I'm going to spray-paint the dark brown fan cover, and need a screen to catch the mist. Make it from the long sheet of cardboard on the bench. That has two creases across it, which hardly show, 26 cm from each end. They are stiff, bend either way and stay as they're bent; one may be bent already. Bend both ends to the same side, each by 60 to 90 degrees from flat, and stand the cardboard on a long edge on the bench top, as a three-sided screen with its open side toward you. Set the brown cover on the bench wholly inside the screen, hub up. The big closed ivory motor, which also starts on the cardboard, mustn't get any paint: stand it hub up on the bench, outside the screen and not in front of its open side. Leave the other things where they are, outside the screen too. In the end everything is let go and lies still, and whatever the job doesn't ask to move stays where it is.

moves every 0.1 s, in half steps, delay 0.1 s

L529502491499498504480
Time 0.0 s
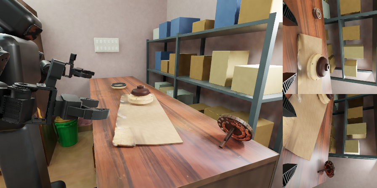C515 R476543371578528555557502418094e357563337 L419540530596526510510504401095e307564482

L556504480497496508480
L571494469500500506483
L544492478501502503492e535502545
L544494480499500502500e539500544
L557506485497496508500
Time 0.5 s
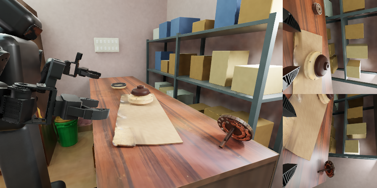C515 R476543371578528555557502418094e357563337 L431541526594532514513503401074e319567491

L572500473497498508500
L545492483
L546492481499500502500e558498522
L558504481497496508500e566488541
L568500476497498508500
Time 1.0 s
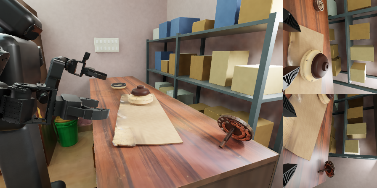C515 R476543371578528555557502418094e357563337 L446542520591538515516501401074e337567499

L541498494
L543500488498500506500
L558504483499496508500e558480528
L572504478497496508500
L544502484
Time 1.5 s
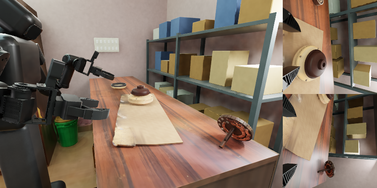C515 R476543371578528555557502418094e357563337 L460543517588544518520501402074e352563506

L544500480498502506500e538482514
L558504481499498508500e552476515
L570506477497496509500
L541502481
L542500479499500504500e528478517
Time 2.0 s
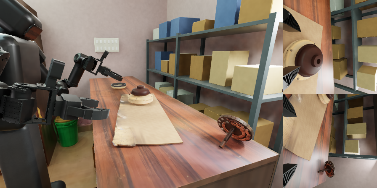C515 R476543371578528555557502418094e357563337 L472544512585549518521500402074e366558506

L558504481498496506500e537468522
L563506479498498510500
L542502484498500506500
L535498487499500504500e522476517
L534502489499498504500e517472523
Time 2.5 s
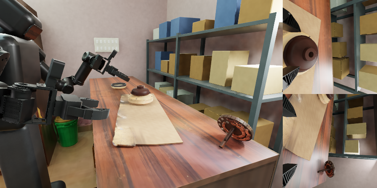C515 R476543371578528555557502418094e357563337 L484544507582554519523499403074e375553508

L531502490500498504500
L524504492
L522500493499498504500e510478519
L517500495e505476525
L513502500
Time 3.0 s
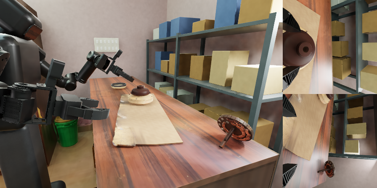C515 R476543371578528555557502418094e357563337 L490545505580556520525500403074e378548511

L512502496
L511502498
L512500496499498502500e507484511
L512500496e508482514
L508500501
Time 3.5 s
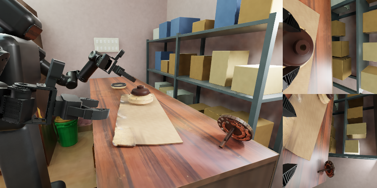C515 R476543371578528555557502418094e357563337 L493545504579557521525500403074e380545513

hold
hold
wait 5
L518520509
L535540515
L539550516
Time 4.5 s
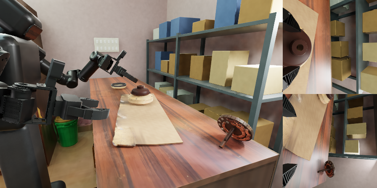C515 R476543371578528555557502418094e357563337 L497549506580557521526500403074e380544514

L538546514
L524530509
L511516504
L508508503
L504506501500500500460
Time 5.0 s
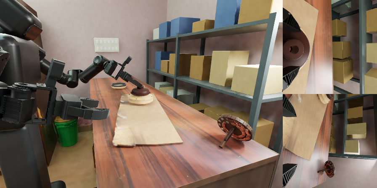C515 R476543371578528555557502418094e357563337 L503556508579557521526500403074e381543514

L500502500500500500460
L501500498500500500460
L501500498500500500460
L500502500500500500460
L500502500500500500460
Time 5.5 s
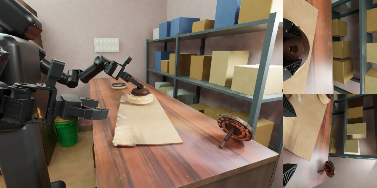C515 R476543371578528555557502418094e357563337 L503556508579557521525500403047e381543514

L500500500500500500460
L500490500
L500478500
L500452500
L504428500
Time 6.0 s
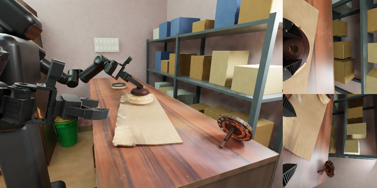C515 R476543371578528555557502418094e357563337 L502555508578560521525501403047e382542514

L508436501
L508462503
L503484499
L504484500
L504484500
L504484500
L503484499
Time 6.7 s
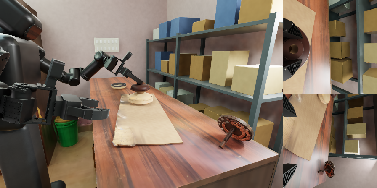C515 R476543371578528555557502418094e357563337 L503549508578558521525501403047e384540513

L503488499
L503492499
hold
hold
hold
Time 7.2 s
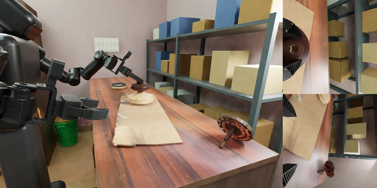C515 R476543371578528555557502418094e357563337 L503547508579557521525500403047e383540514

hold
R500500500500500500481 L478500520
R500500500500500500481 L456500539500502500490
R500500500500500500484 L443504556501502503490
R500500500500500500492e490484469 L463506537
Re487478461 L465504532500502500490
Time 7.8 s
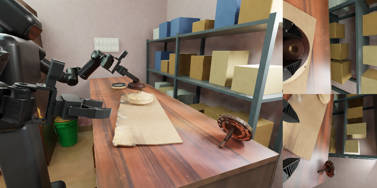C515 R476543372578527556558502418075e357563336 L495546516579557520525500403047e376540520

R500506494 L452506538
L441506557501502503490
L461506537
Re487474459 L464508534
Re485470454 L452512538500504500490
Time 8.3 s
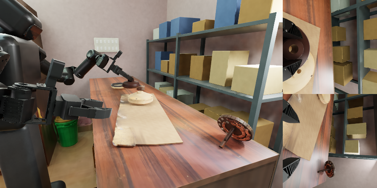C515 R476543372578527556558502418075e356561332 L485547524580558516521499402047e365540527

R498506493 L443512556e425486541
L462508539e449484528
R506500530500496500500 L464514534501502503490
R510502559499492502500e533486457 L454518536
R509506578499488502500e546488457 L444520558
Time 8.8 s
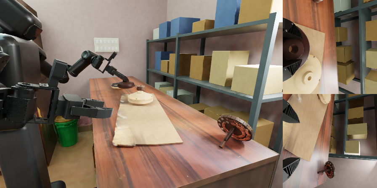C515 R477544376577529557559501419075e357559327 L473549534580558514518499402047e351537533

R505508551497492501500 L462512539
R507506551499492502500 L462516535500502500490
R511506564499492502500 L452516542
R510506576499490502500 L442520559503500503490
R504506553499492502500e540494483 L463516537
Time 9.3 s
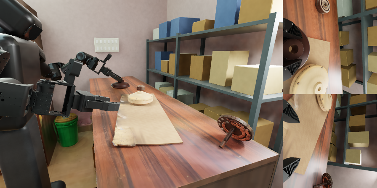C515 R480545392573531562565500424075e369559323 L462552545581557513516499401047e336534536

R505506551499492502500e542492484 L463514535e458494499
R507512560497490503500 L452514542500502500490e446492497
R506512575499488504500 L442518558
R505508551499494502500 L461514541
R505508551499494502500 L462516535499500502490
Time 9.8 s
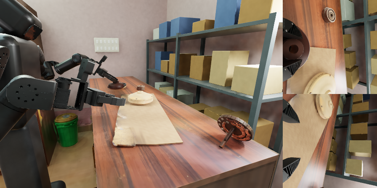C515 R482546406568532566570500429075e383561325 L452556554581558513515500401047e323531536

R507512562497492503500 L454514543
R510512572497488503500 L444518558502500501490
R506510547499492502500 L462512539
R505512544499494504500 L460516539
R507514560497492503500 L454514545500502500490
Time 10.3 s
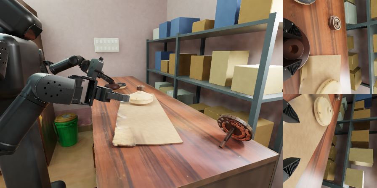C515 R485548420562535570575499434075e395562330 L442558562581557509512499401047e314530534

R509512574497490503500 L445520556
R504512546499494504500 L462514539
R504512546499494504500 L461514537499500502490
R508516558497494503500 L454512543
R508514569497492503500 L442520558500500500490
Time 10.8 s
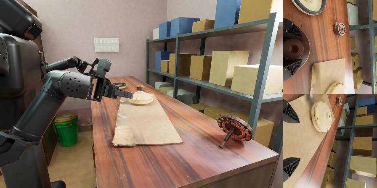C515 R487549435557537574580498440075e406561338 L431562573581557508510500401047e308530531

R505514544499494504500 L461516537
R507514545499494504500 L473522526
R508516558499492504500 L479528522
R508516569499490504500e541484528 L473538526
R506516543499494504500 L481530516
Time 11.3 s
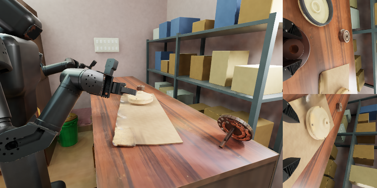C515 R490550451550538578584499446075e416560347 L423567580582557508509500400047e304531528

R506516543497496503500 L492520505
R508518558497494503500 L499514502
R509518567499492504500 L497516503
R508516541499494504500 L497512503
R508516541499494504500 L499508504
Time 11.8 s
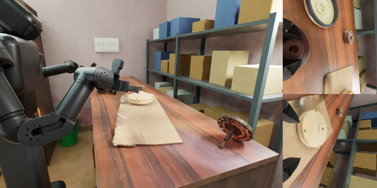C515 R491551465545540580588498452075e424556356 L422571580582557508510500400047e303531528

R511518555497494503500 L499508504
R509520567496492505500 L499506504
R508516541499496504500 L499506504
R511518540499496504500 L497506503
R512522554498494506500 L497506503
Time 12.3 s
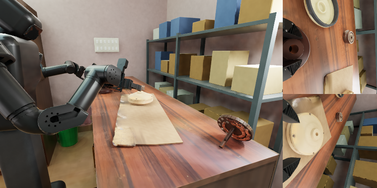C515 R494553479539542582591498458075e430551365 L423571580582557508509500400047e303532528

R511518562499494504500 L497506503
R510518538499496504500e525474513 L497506503
R508520531499498504500e523474506 L497504503
R516520525497500503500 L497504501
R509518527499498504500 L498504499
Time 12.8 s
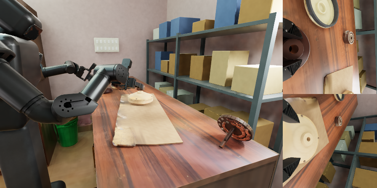C515 R496554492533544583593499464075e435545372 L423571581582557508510500400047e303531528

R509516521 L498504499
R508518512499500504500 L498504499
R505516508e513484499 L498504499
R509512505e515482495
R512518502
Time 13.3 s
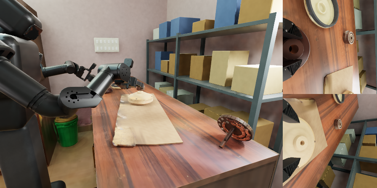C515 R496554498530545584594499467075e438541376 L423571581582557508510500400047e303531528

R510518502499502504500
R508516503
R509512503
R507516498e510490489
R505514493e510492485 L498502499499502502532
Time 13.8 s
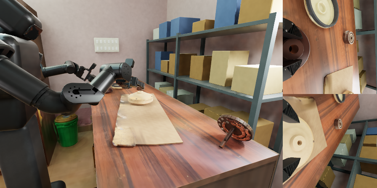C515 R496555501529545584595499468075e439538378 L423571581582557508510500400047e303531528

R512516485 L498502499499502502532
R509514488 L499502502500500500528
R508514490 L500500500500500500514
R508514490
R505512493
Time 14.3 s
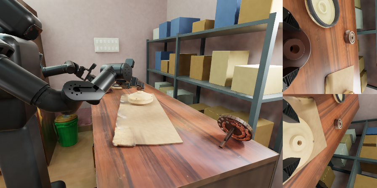C515 R497555500530545584594499467075e440537377 L422572580581558507509499400078e303531528

R504508495
R503504497
R501502498
hold
hold
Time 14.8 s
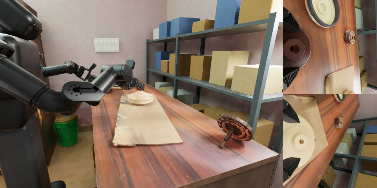C515 R497556499530546584594500466075e440537378 L422572581581558507509499400078e303531528

hold
R508516518
R518532539
R517542547
R517536540
R512524526e505478525
R507514515e509480510
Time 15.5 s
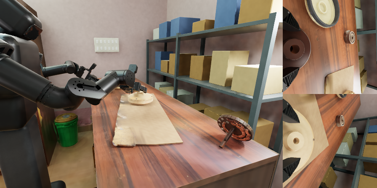C515 R501565509530545584594501466075e439535385 L422572581581558507509499400078e303531528

R508508507
R503506503500498500460
R499500504500498500460
R501498503500500500460
R501498503501500498460
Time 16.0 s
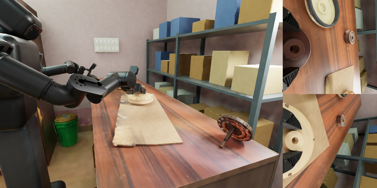C515 R502566509530546584594500466044e440533386 L422572581581558507509499400078e303531528

R499498502500500500460
R499498502500500500460
R499498502500500500460
R499488502
R499480502
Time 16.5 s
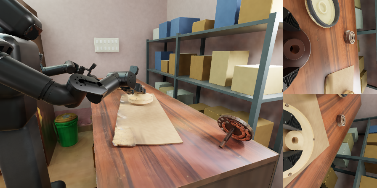C515 R502566509530546584594500466044e441533386 L422572581581558507509499400078e303531528

R499460502
R500440504
R504442508505498498490e517474494
R507448509508500495490e513480494
R508464507507500494490
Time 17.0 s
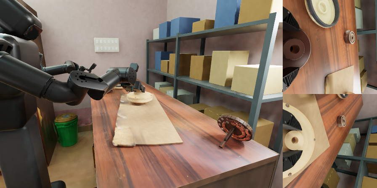C515 R502562509530548583594501466044e442530385 L422572581581558507509499400078e303531528

R502474507
R501470509505498498490
R501470509505498498490
R502474507
R502482505
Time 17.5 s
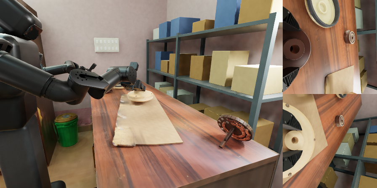C515 R502560509530547583594500467044e443529385 L422572581581558507509499400078e303531528

R501490503
R502494501
hold
hold
R504498472500504500490
R509498441500508500490
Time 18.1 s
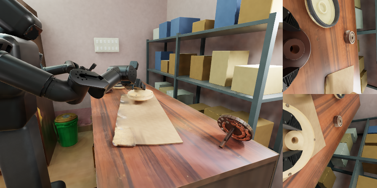C515 R502558508530546584594500466044e443530383 L422572581581558507509499400078e303531528

R513506424497510501490
R506510449497506501490
R501506456499504502490
R503504441499506502490
R513508424496510500490
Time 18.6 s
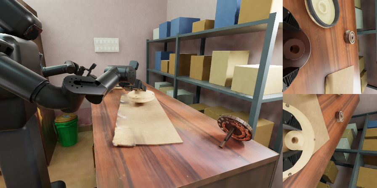C515 R504558493535546581592501460044e444533370 L422572581581558507509499400078e303531528

R511508448497506501490
R504504455499504502490
R503504441499506502490
R513508424497510501490
R509510448497506501490
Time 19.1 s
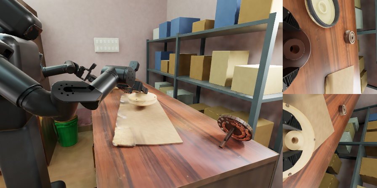C515 R507558477540548578589501454044e442535358 L422572581581558507509499400078e303531528

R505508453497506501490
R503506439497508501490
R514508422496510500490
R511508447497506501490
R505506451499506502490
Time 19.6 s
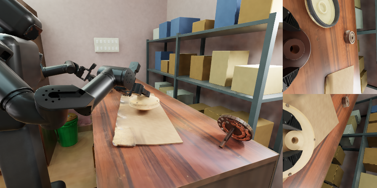C515 R509559463544549575586500449044e440536347 L422572581581558507509499400078e303531528

R503506439499506502490
R514508422496510500490
R513506447497508501490e484508473
R507506452497506501490e484510475
R503506439499506502490
